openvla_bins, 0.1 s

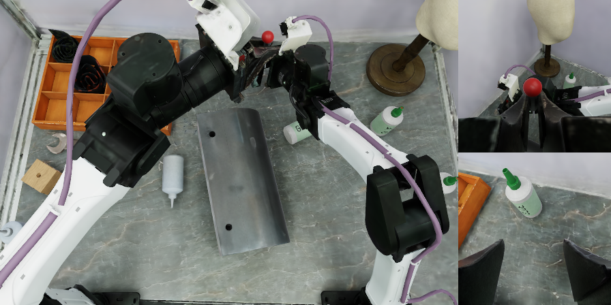R 82 -221 838, -44 -68 58, 89 -27 37, 70. L 55 -151 488, 81 -56 17, 58 78 -21, 9. Camera 866, 0 -29 -96

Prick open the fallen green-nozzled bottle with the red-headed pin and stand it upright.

132 133 127 117 128 137 210 128 128 128 128 128 128 0
